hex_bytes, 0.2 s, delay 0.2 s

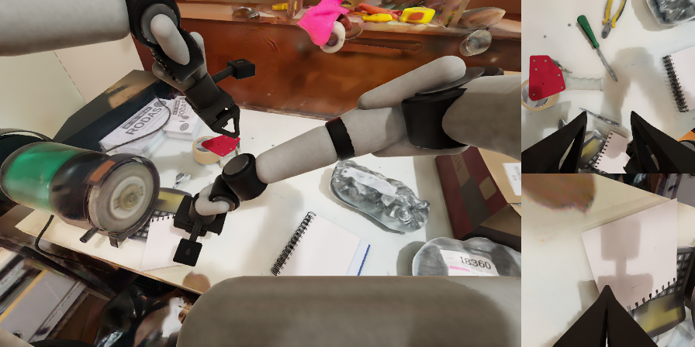R -161 474 262, -37 93 3, -92 -37 12, 0. L -72 271 407, 34 91 24, 58 0 -82, 50. Base. Camera 517, 0 72 70, 100 0 0

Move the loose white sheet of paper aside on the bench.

81182781380A7F1811FFF800800800800800800732800800800
